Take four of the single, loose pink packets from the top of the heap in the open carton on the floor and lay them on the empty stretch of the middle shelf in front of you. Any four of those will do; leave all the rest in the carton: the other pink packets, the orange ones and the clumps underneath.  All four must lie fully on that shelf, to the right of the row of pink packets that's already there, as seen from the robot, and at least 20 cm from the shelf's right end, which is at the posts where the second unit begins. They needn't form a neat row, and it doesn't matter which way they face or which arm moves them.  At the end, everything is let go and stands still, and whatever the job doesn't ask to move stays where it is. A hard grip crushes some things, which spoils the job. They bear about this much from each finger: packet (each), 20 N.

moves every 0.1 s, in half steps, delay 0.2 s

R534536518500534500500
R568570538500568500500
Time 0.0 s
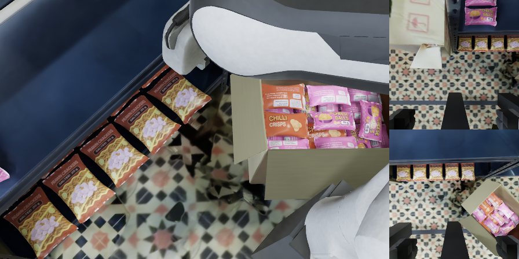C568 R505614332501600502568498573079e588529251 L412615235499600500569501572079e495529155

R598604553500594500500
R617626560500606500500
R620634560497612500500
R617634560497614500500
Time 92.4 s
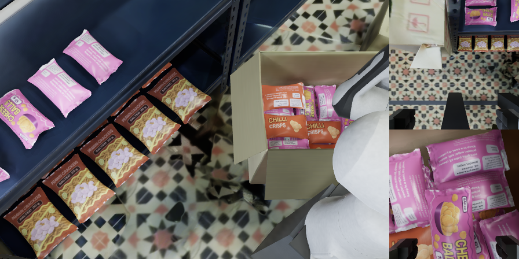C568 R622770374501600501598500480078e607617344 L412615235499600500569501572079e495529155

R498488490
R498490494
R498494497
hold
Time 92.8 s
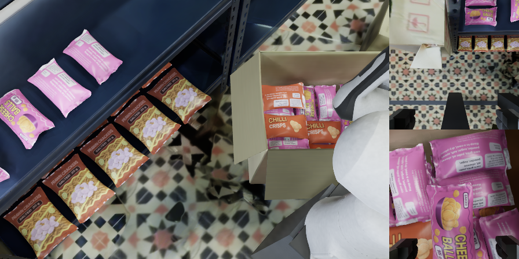C568 R621769372500600500599500484078e607616344 L412615235499600500569501572079e495529155

hold
hold
R500504503
R500504503
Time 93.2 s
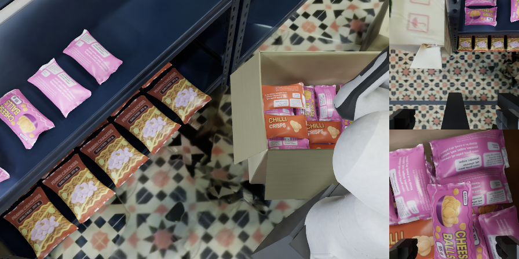C568 R621768372500600499598500482078e607615344 L412615235499600500569501572079e495529155

R500504503
R500504503
R500504503
R500504503
R500504503
R493510505497498485500
R486516505495496472500
R479522508493492459500
R471526511496490452500
R474526508498492462500
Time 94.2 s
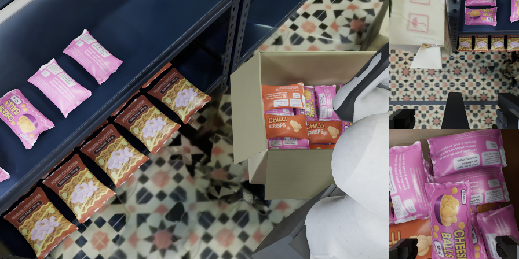C568 R621768372506600497598494483078e601616347 L412615235499600500569501572079e495529155

R488526504503494476500
R508528497505498489500
R528530495507502495500
R538542495506504498500
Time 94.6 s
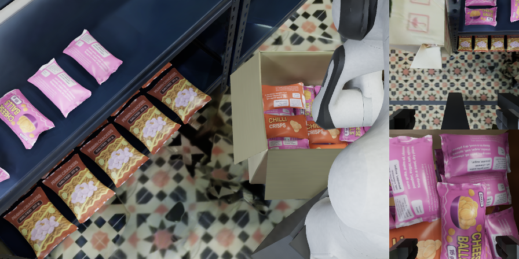C568 R614770373523597494597476489078e578620354 L412615235499600500569501572079e495529155

R534556500506502498500
R526562502
R520566501
R516560501
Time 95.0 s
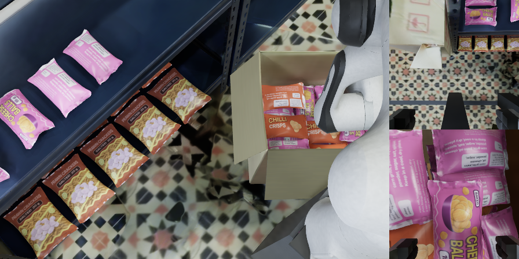C568 R618773373524597494596476487078e579624353 L412615235499600500569501572079e495529155

R516550501
R514536502
R512526504
R511518502
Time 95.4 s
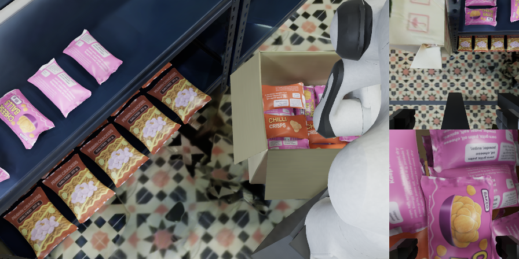C568 R619779372524597495596476487078e580630351 L412615235499600500569501572079e495529155

R510514500
R510514500502500499495
R509514499502500499495
R509514499502500499495
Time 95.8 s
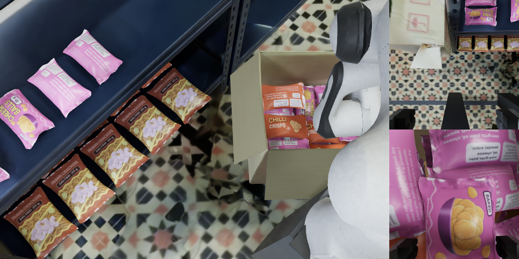C568 R619781373524597496596476487077e581632350 L412615235499600500569501572079e495529155

R506512498500500500495
R503508498500500500495
R500506497500500500495
R499504498500500500495
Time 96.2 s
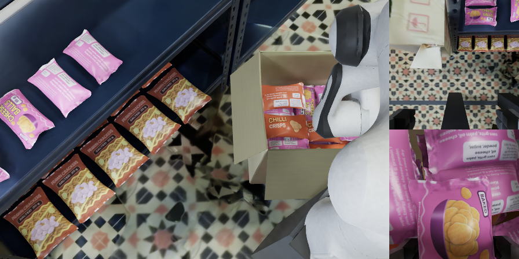C568 R620782373525597496596475487065e581633350 L412615235499600500569501572079e495529155

R499502498500500500495
R496500498500500500495
R497492500500500500495
R497486500500500500495
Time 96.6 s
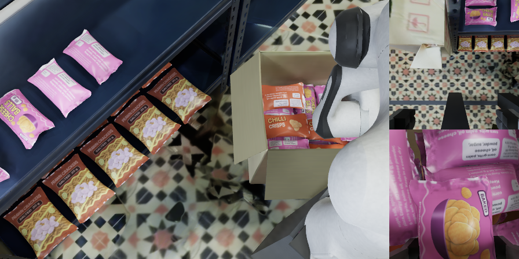C568 R621782373525597496596475487061e581634349 L412615235499600500569501572079e495529155

R494464499500500500495
R489440498500500500509
R484418499
R482398498
